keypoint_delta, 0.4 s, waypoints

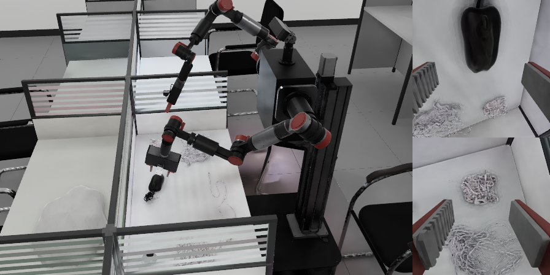R -184 1029 1764, -40 91 5, 16 1 99, 46. L -206 1170 1444, -21 90 38, -95 -28 13, 70. Camera 1275, 0 56 83, 100 0 0

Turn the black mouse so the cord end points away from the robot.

R500500500499500496500500505 L481578529496498500505501497
